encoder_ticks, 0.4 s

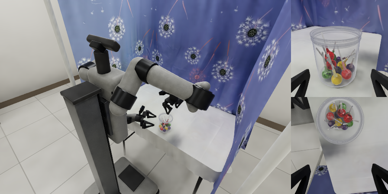R joints -47 76 -63 -145 -4 63 -60, 320 -189 209, 1 1 -100, 99 -11 1, 89. L joints -1 40 -65 -93 8 -36 0, 280 -75 72, 48 -88 -2, -88 -48 1, 89. Camera -353 -539 814, 63 54 -56, 65 -76 0
1508,2910,1332,404,2001,2767,1364,89,2038,2504,1307,988,2137,1644,2051,89

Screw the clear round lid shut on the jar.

1511,2913,1335,404,2005,2766,1369,90,2040,2502,1310,989,2135,1638,2055,90
